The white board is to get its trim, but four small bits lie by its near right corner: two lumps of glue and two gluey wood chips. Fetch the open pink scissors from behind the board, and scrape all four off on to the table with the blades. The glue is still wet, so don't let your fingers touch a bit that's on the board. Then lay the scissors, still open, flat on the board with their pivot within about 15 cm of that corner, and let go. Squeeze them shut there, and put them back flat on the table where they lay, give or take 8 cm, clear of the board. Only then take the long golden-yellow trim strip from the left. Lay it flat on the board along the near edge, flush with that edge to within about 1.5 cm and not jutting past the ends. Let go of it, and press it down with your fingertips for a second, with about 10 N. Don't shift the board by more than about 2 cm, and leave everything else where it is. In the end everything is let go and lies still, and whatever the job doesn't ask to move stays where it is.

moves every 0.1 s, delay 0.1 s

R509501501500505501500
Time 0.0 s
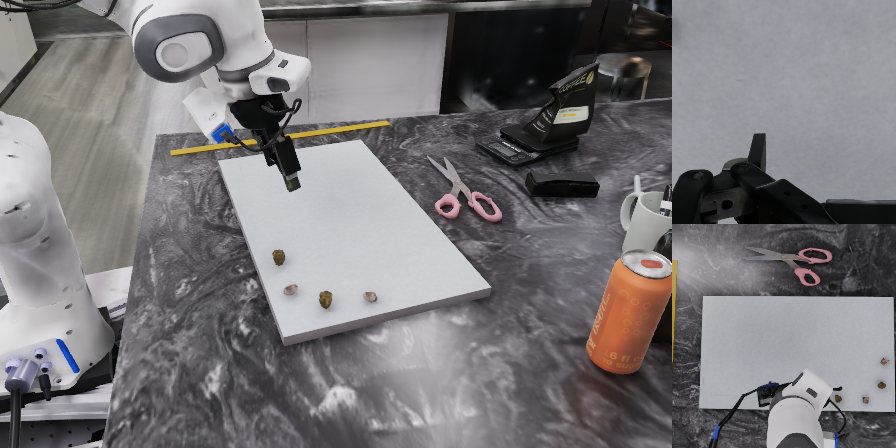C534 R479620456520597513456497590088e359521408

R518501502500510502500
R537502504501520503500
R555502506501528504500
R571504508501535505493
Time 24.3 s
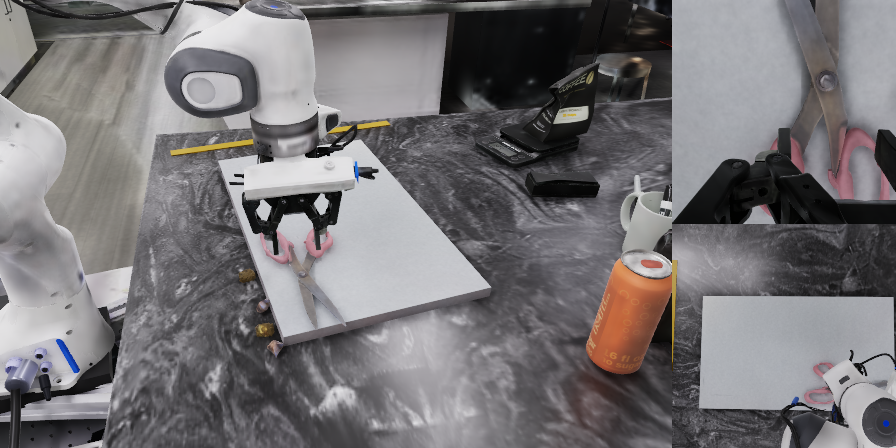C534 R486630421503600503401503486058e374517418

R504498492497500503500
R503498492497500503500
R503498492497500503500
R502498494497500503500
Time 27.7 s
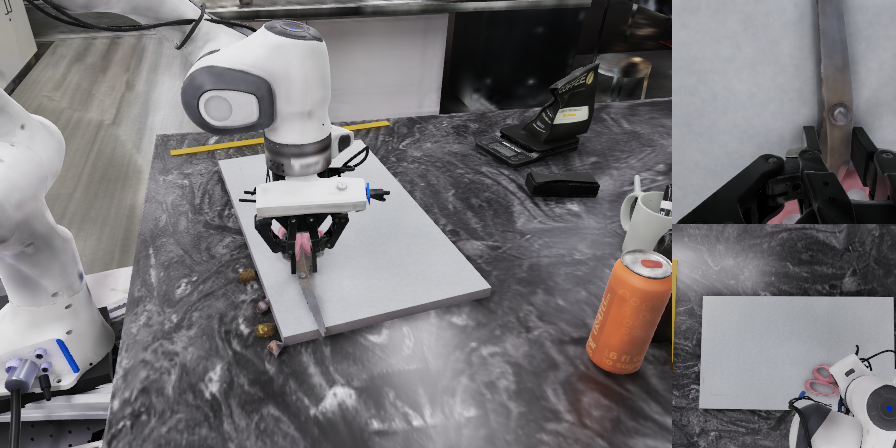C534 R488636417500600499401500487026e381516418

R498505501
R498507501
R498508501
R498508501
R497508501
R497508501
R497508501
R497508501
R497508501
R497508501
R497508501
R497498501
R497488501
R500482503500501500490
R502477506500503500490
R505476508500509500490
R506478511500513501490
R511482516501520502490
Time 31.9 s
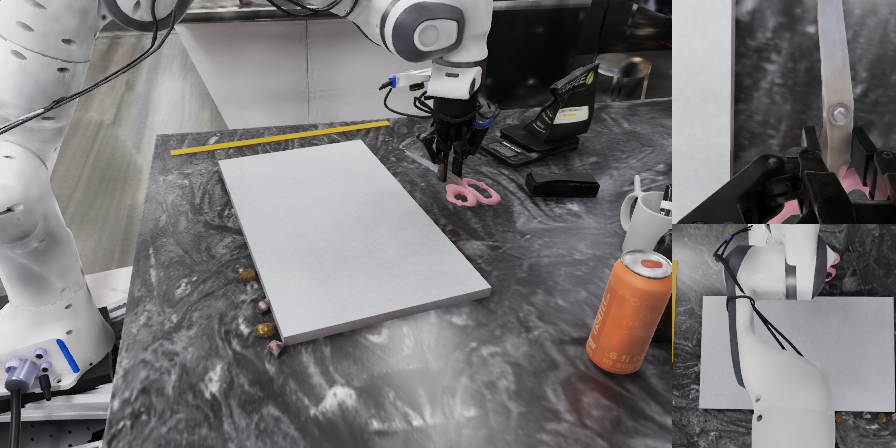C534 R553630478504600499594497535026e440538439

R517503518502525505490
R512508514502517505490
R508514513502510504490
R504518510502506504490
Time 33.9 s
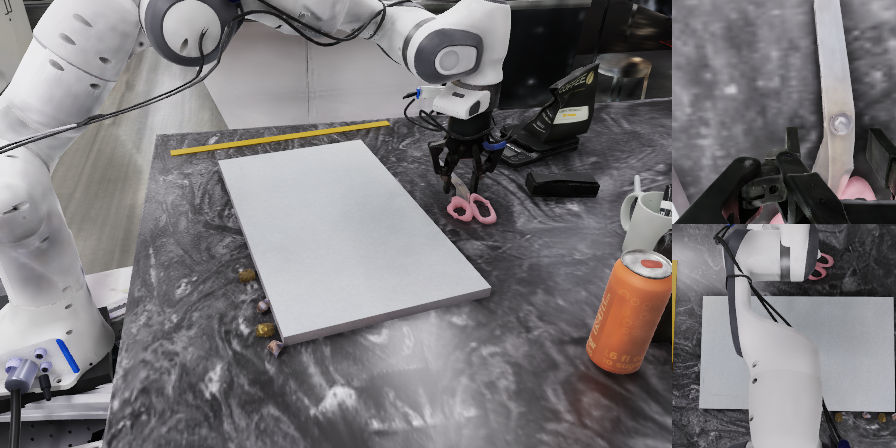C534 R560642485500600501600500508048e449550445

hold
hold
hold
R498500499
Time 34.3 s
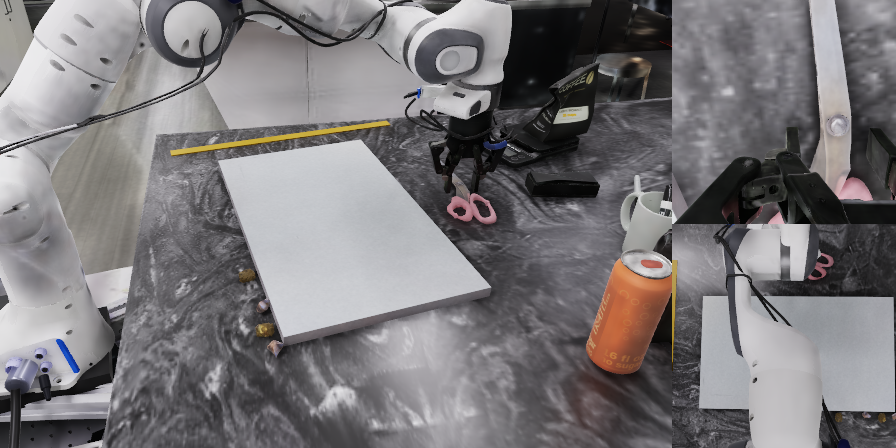C534 R560641485501600501600499508048e449551445

R498500499
R498489499
R499477499
R496469501
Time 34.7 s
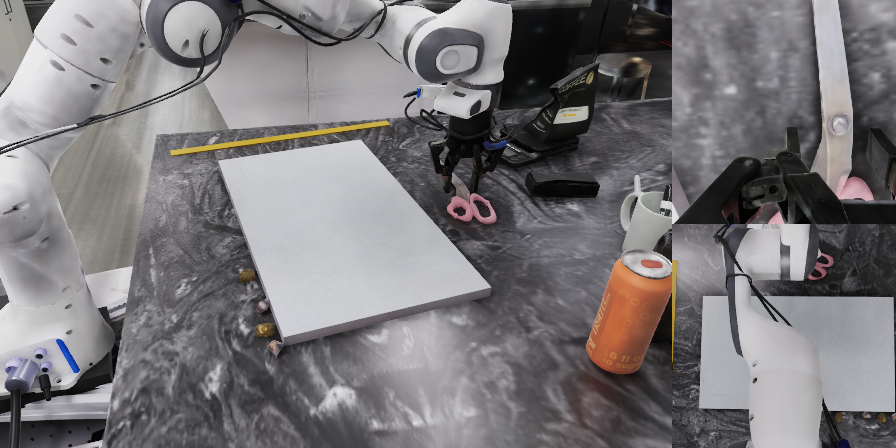C534 R560641485500600501600500509048e449550445

R493465503500498500500
R482472509500492500500
R472480514500486500500
R455488525499477500500
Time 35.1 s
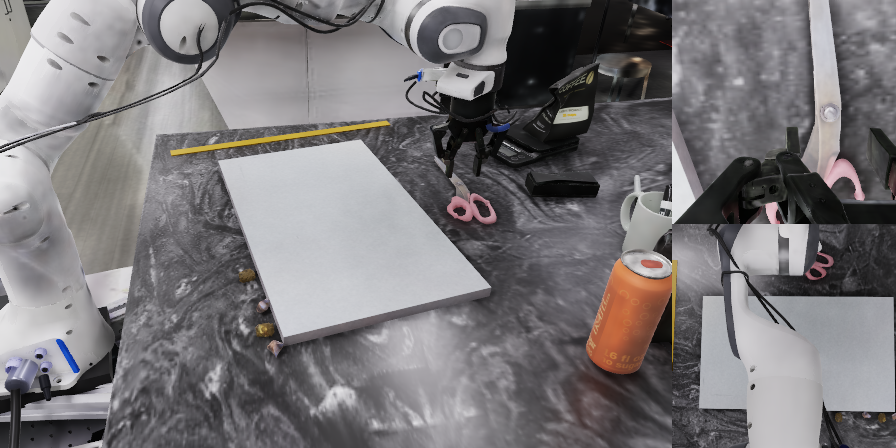C534 R560633487500600501599499513048e448549445

R439495532499471501500
R425497538498464500500
R419498539498460498500
R416498538498457496500
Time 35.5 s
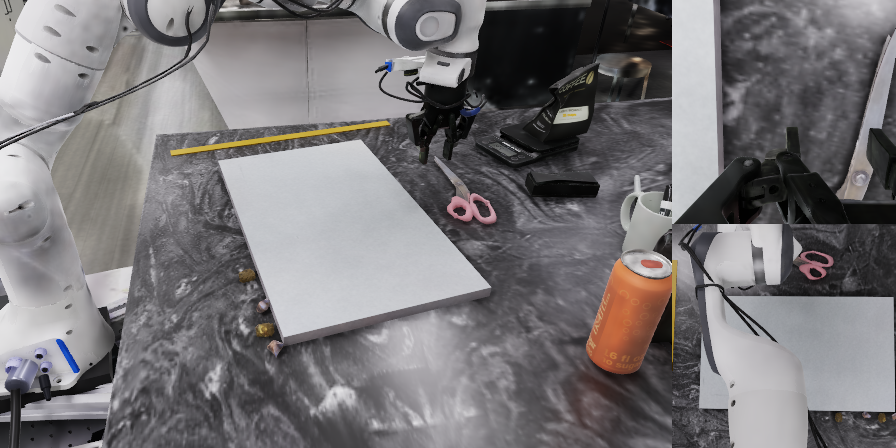C534 R546631499496600502591502541048e442543447

R415498536499456495500
R415498534499455495500
R416498533499455495500
R417499533499455495500
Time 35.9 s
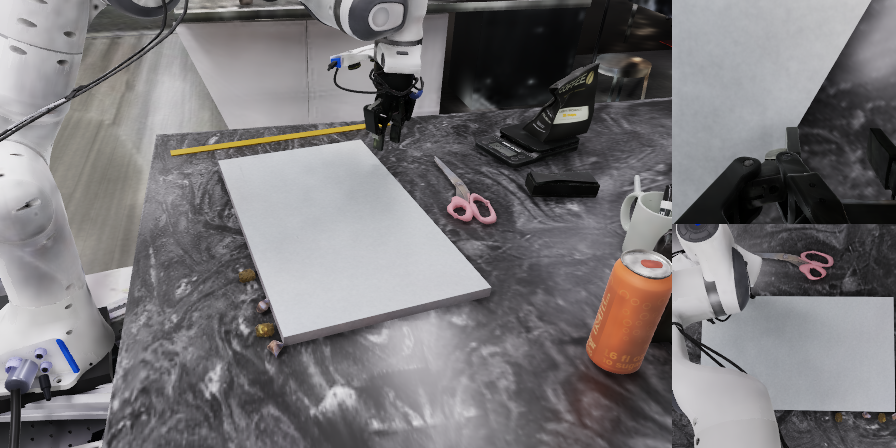C534 R523631515495600502565501576048e431534447

R419499533499455494500
R421500533499455494500
R423500534499455493500
R427500533500456493500
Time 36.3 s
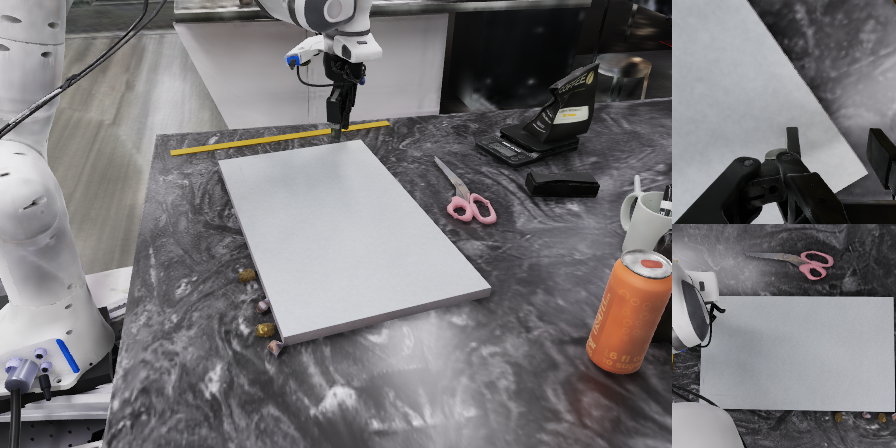C534 R499631530494600501525500597048e422529448

R430499532500457493500
R443499524500464494500
R455499518500470494500
R471499509500479494500
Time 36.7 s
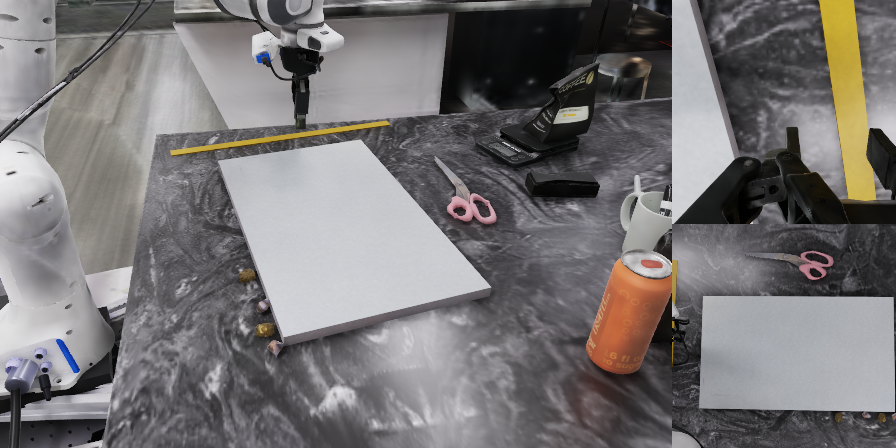C534 R478631542494600500485499599048e416527450

R483499503501485493500
R492499497501491493500
R497499494500494494500
R499498493500496494500
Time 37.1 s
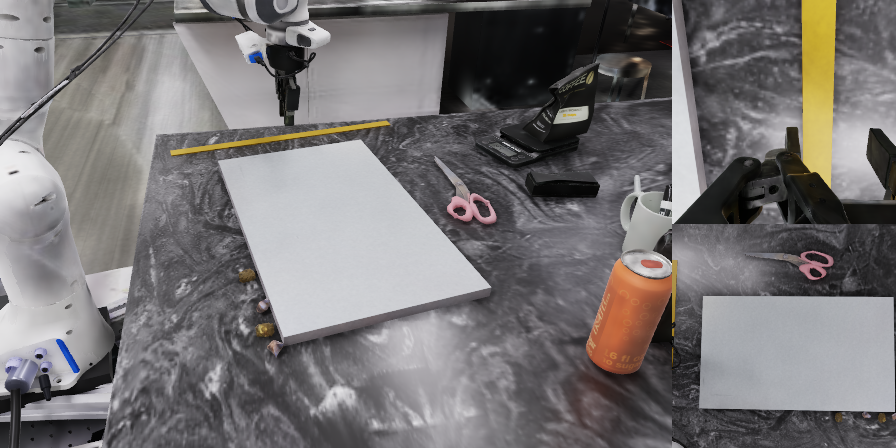C534 R472632546494600500471498596048e415527450

R499498493500497494500
R499498493500498494500
R499498493500498494500
R498499493500499495500
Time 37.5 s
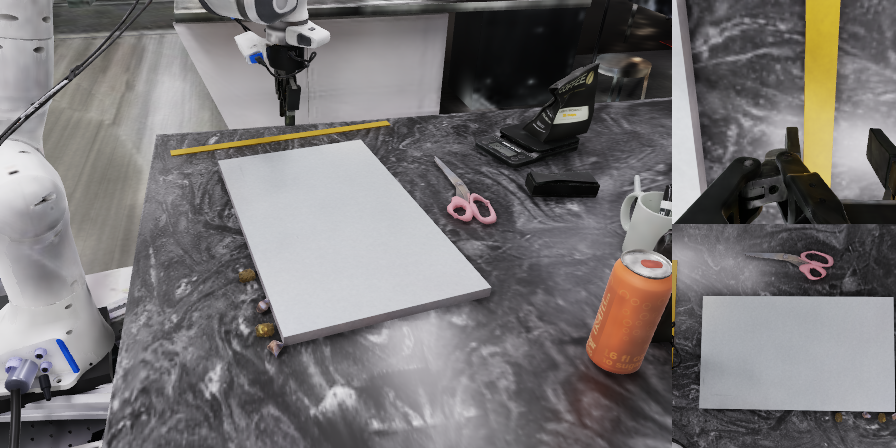C534 R473631546496600500469499595048e414526450

R497500494500500497500
R497501495
R499501498
hold
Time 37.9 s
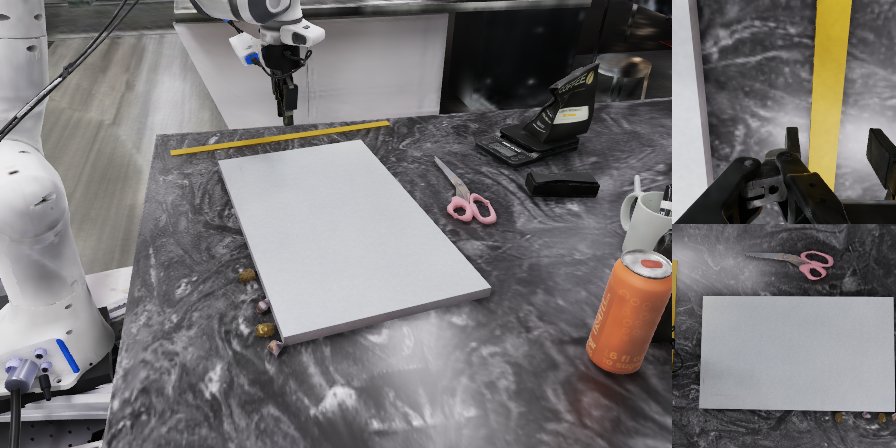C534 R472631544499600500468500595048e412525449

R502501501
R502501502
R502501502
R501501502
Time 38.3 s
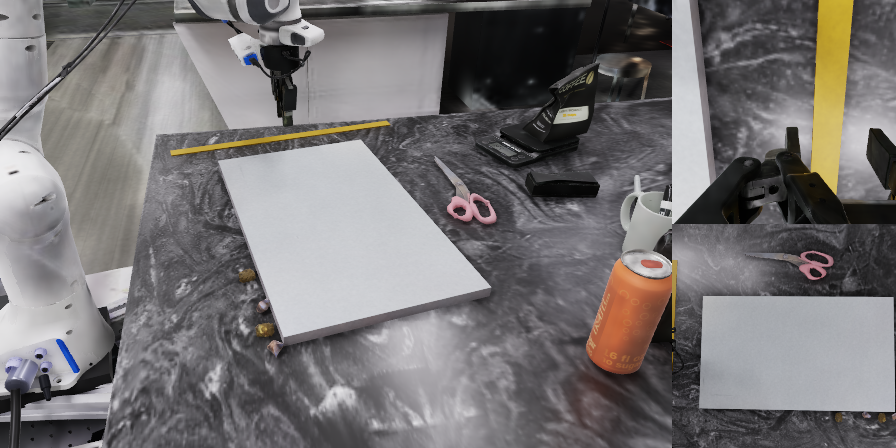C534 R472631544500600500469500595048e412525448

R501501502
R501501502
R501501502
R501501502
R501501502
R501501503
R501501503
R501500503
R501500502
R501499502
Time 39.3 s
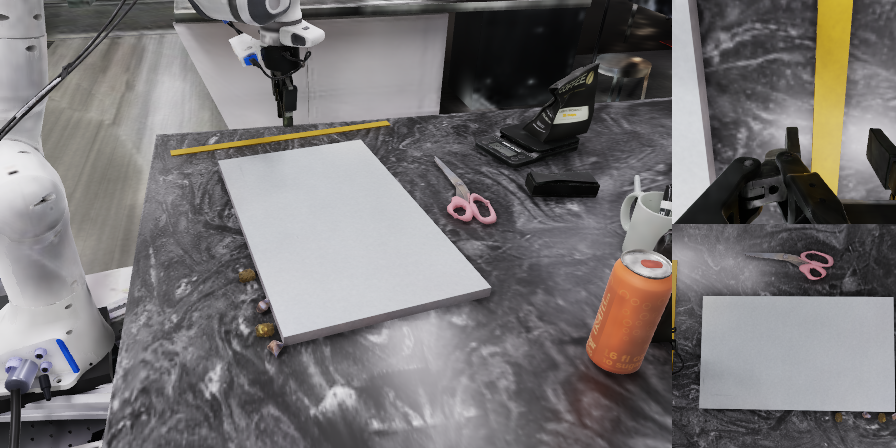C534 R472631544499600500469500595048e412525448

hold
hold
hold
hold
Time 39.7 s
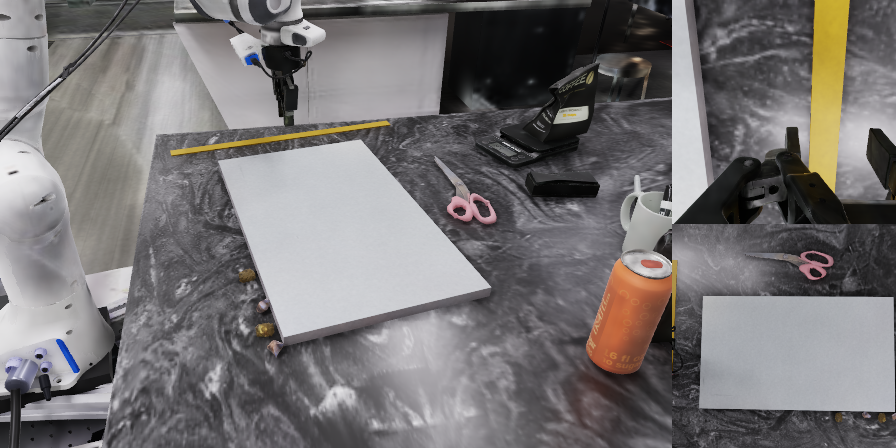C534 R472631544499600500469500595048e413525449

hold
R499509498
R498519498
R499524498
R499526498
R499522498
R498517497
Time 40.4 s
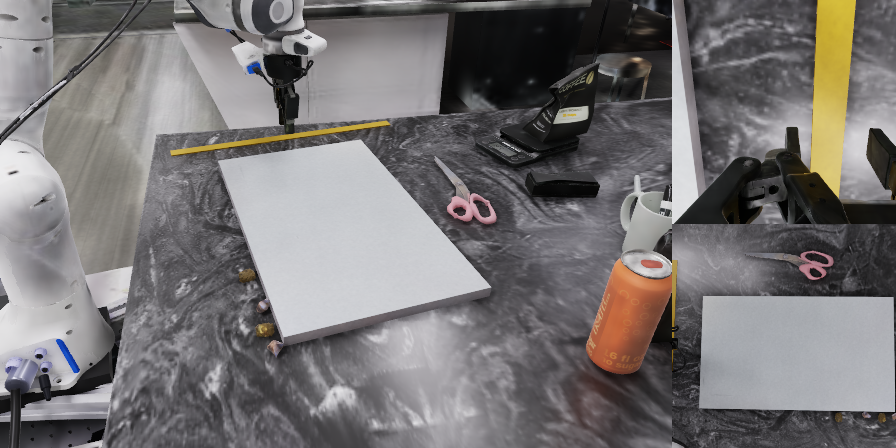C534 R472637545498600500469500595048e414526450

R498512497
R498510497
R498510497
R498510496
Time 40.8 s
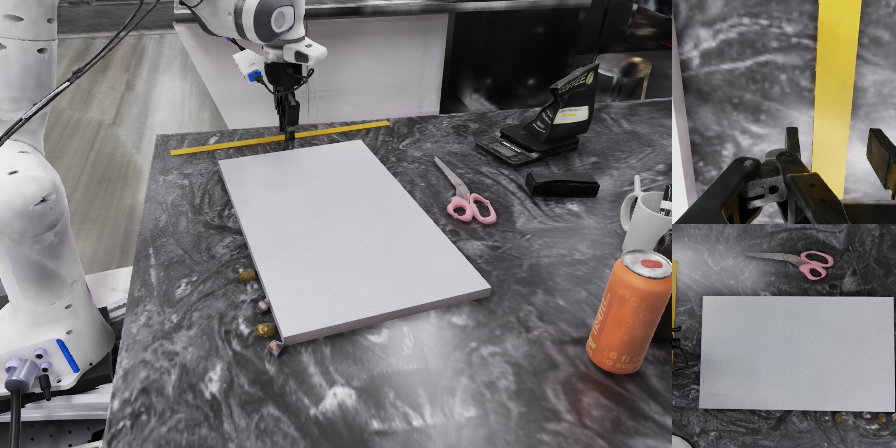C534 R472640545498600500469500595048e416527451

R498508496
R498506496
R498505496
R498505496
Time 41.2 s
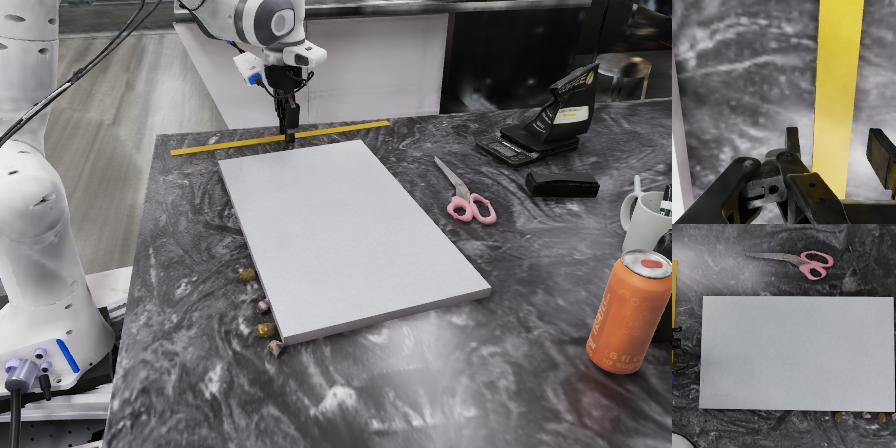C534 R472642545498600500469500595048e416528452

R498504496
R497504495
R497504495
R497504495
R497503495499500499487
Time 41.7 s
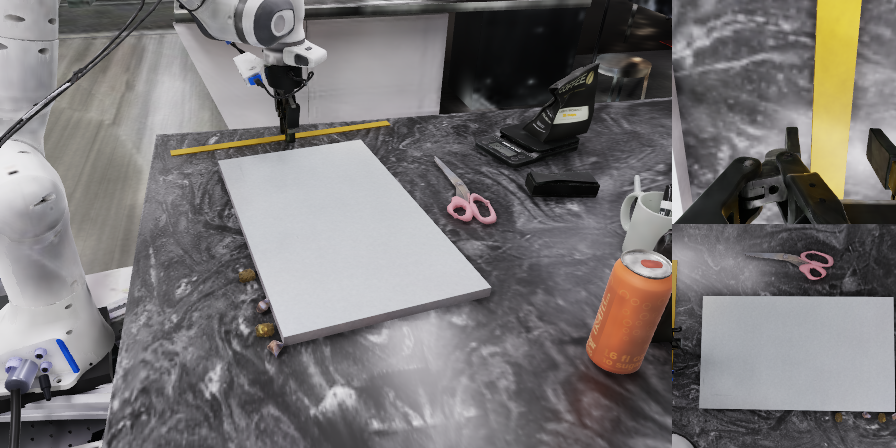C534 R472642545499600500469499595048e416528452

R497502495499500499487
R497501494499500499477
R496501494499500500487
R496501494499500500465
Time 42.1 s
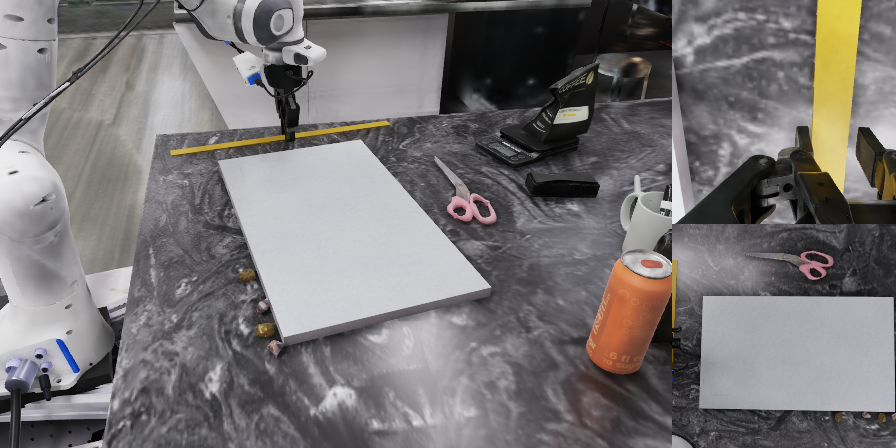C534 R473641545500600501469499595030e416527451

R496500494499500501475
R496488494499500501476
R495477494499500501476
R495465492499500501476
R495453489
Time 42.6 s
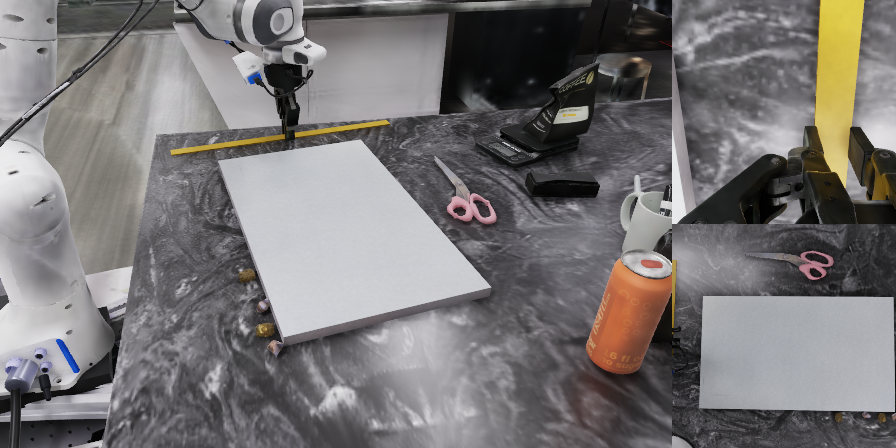C534 R473640545501600501469500595024e415527451

R494455480499506501490
R494461473500511502490
R492473455500520503490
R490483438500527503490
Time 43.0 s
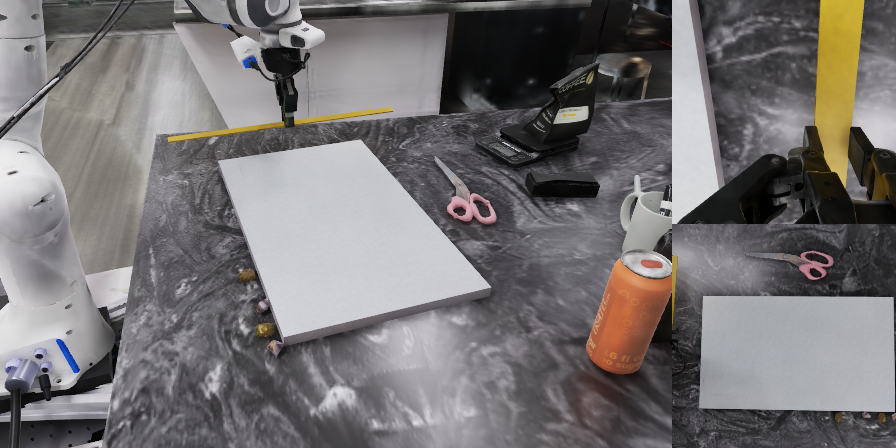C534 R473631542502600501475500597024e411524447

R488488421500534503490
R486488411501538502490
R485487407502541501490
R485487407503542500490
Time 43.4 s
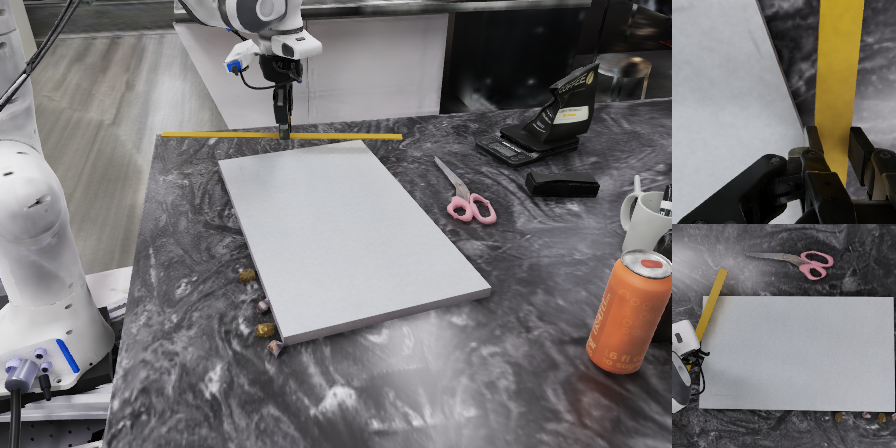C534 R473631521500600498507502600024e402519438

R484487408504543499490
R484488409504543499490
R484489411504543498490
R485489412504543498490
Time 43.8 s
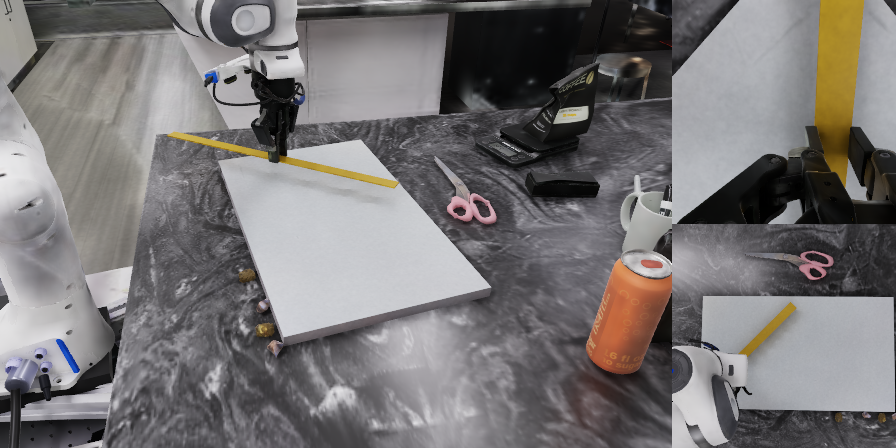C534 R471630493499600497549503587024e387516426

R486489415504543498490
R486489417505542498490
R487491428505537498490
R487493439504532499490
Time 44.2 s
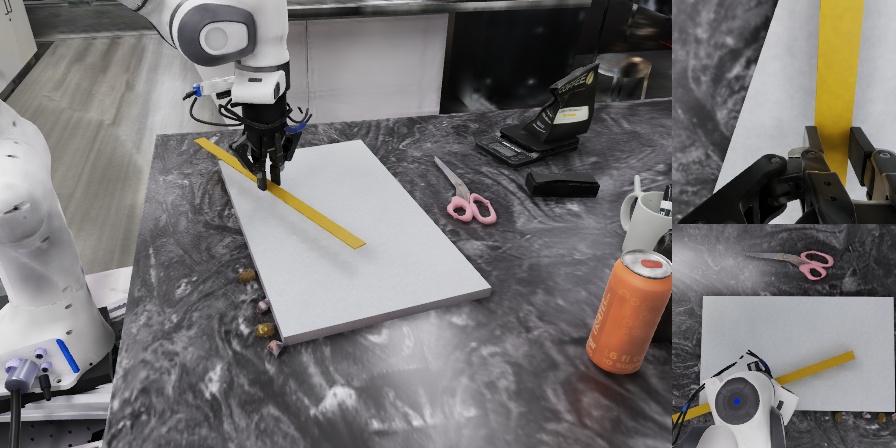C534 R470630467500600497581502559024e373517419

R487498451504524499490
R489503458504518499490
R491503469503512499490
R495502477503509499490
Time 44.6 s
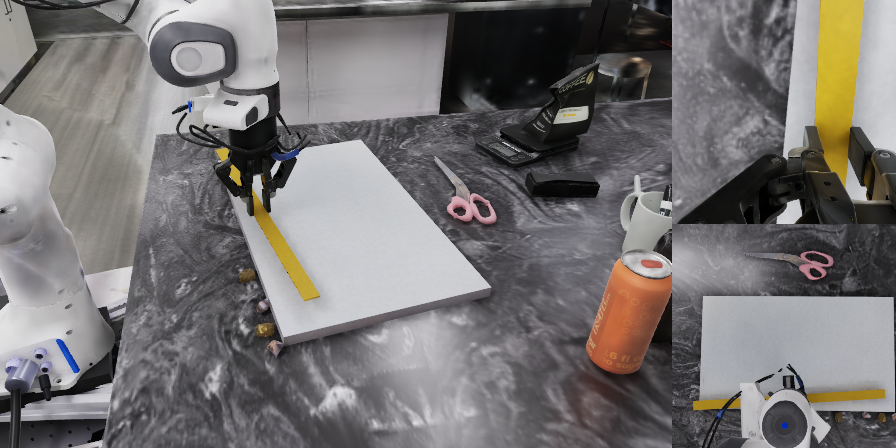C534 R467632450499600498593501538024e363519416

R498498488503505498490
R500494495503503498490
R501492500502502498490
R501491501502501498490
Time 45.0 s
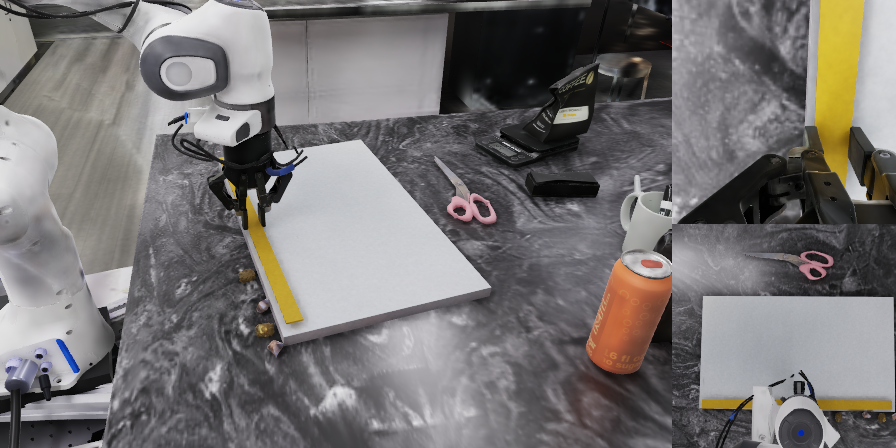C534 R466635445499600499595501533024e361520416

R501490502
R501490502
R501491502
R500494501
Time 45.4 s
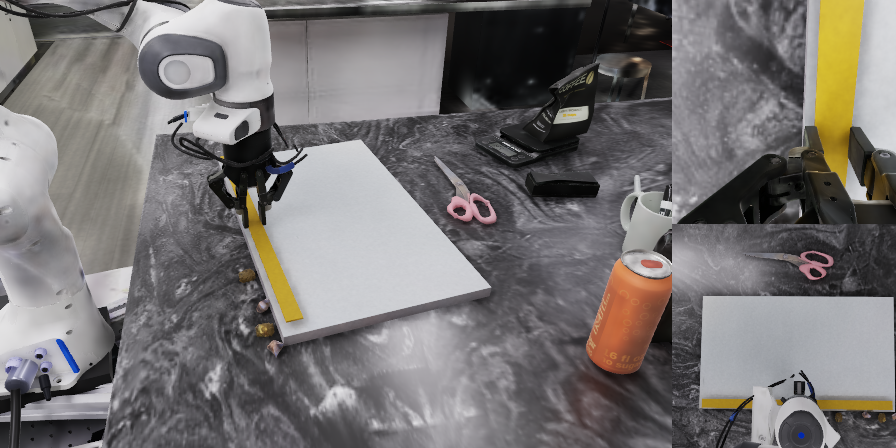C534 R466633445500600499595500532024e360520416

R499497501
R497500501
R497501501
R498501501
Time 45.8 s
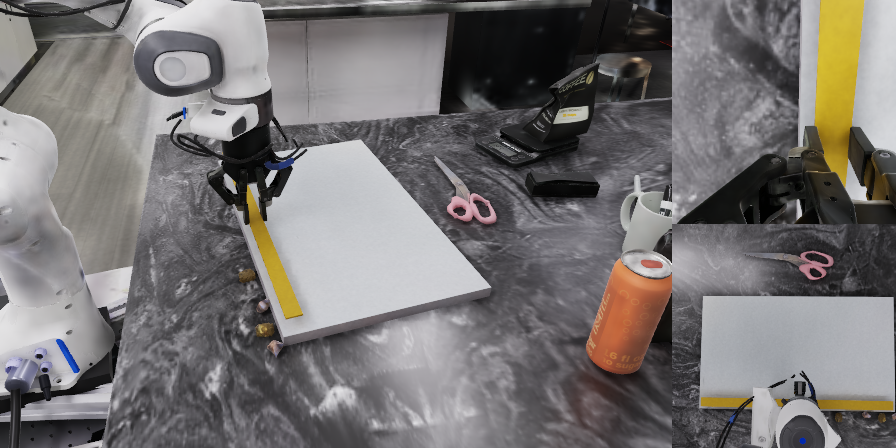C534 R466632445502600501595498531024e359521416

hold
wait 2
R500503500
R501506500500498501490
R501508500
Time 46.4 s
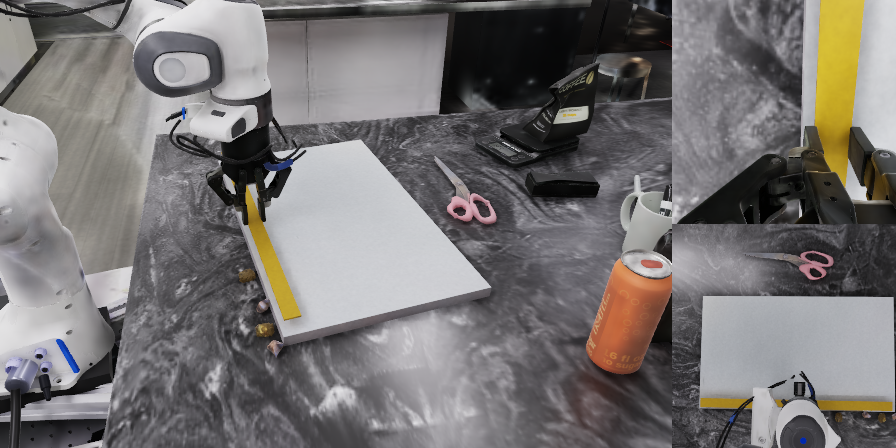C534 R466632445501600501595498532024e359521416

R502509500
R503510500
R504510500
R505509501
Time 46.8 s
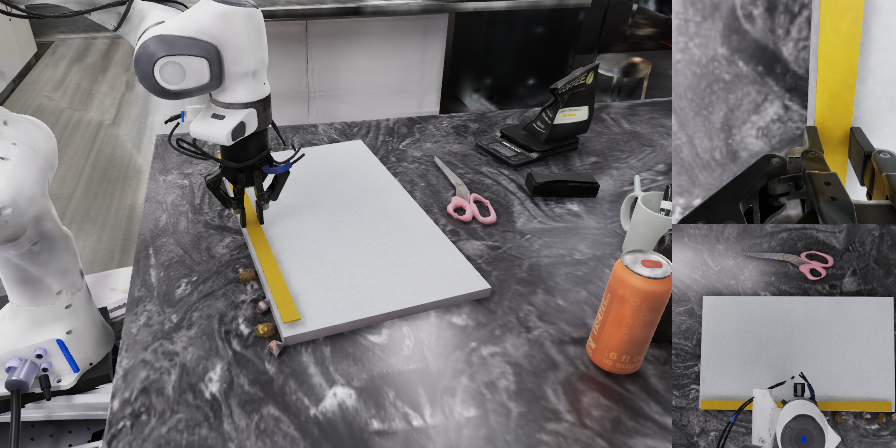C534 R465634445500600501595500533024e359521416

R506508501
R507507501500499498514
R508506501501499498514
R506502501501499498514
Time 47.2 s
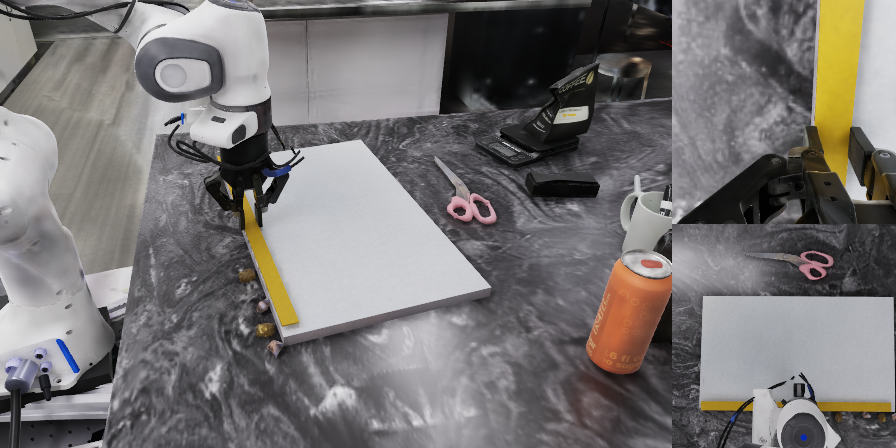C534 R464635445499600501594501533027e360520416

R504499500500500498507
R504494500
R504489500
R504489500500500498484
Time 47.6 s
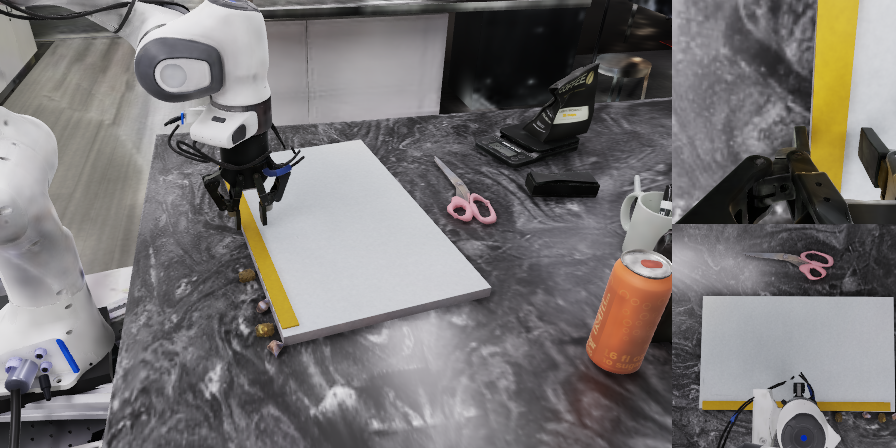C534 R465634445500600501594500533038e359520416

R503491500500500499484
R502494499500500500465
R501498499500500500475
R502501499500500500478
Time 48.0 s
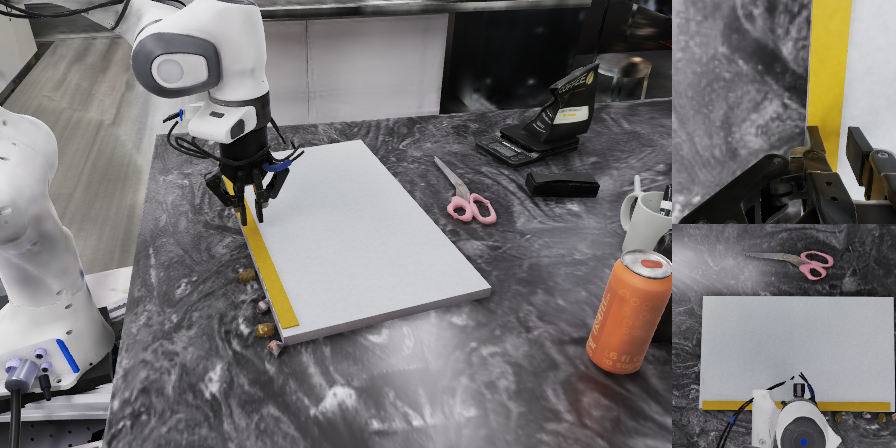C534 R465633445501600501594499533018e358521416

R502504500500500500486
R502506500
R502509500
R502511500
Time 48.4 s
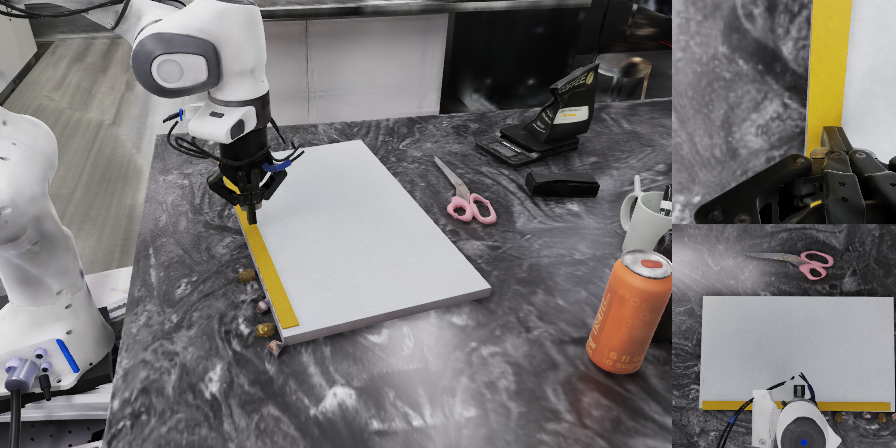C534 R465633445501600501594499533000e358521416

R502513500
R504512500
R505510501
R506508501
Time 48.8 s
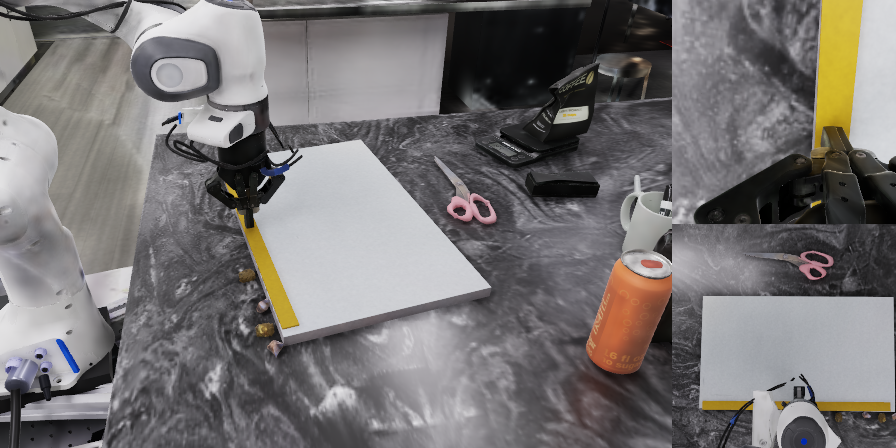C534 R464634445500600501594500533000e358521416

R507507501
R507506501
R507506501
R505506501
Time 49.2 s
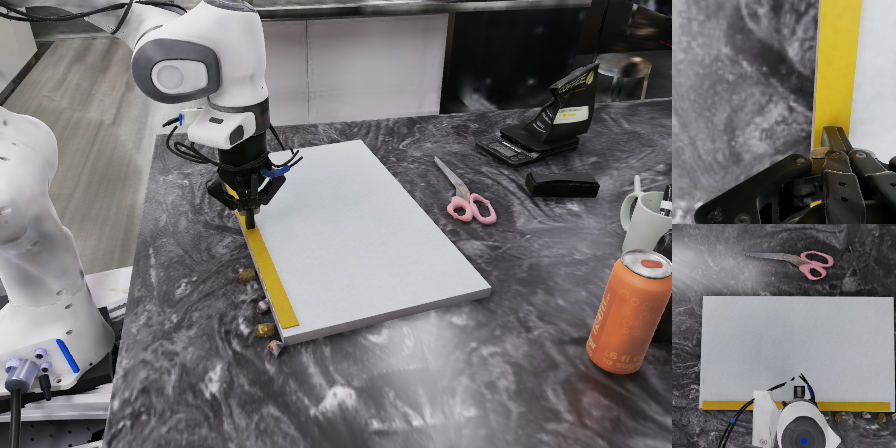C534 R464635445500600501594499533000e359521416

R503504501
R502502501
hold
hold
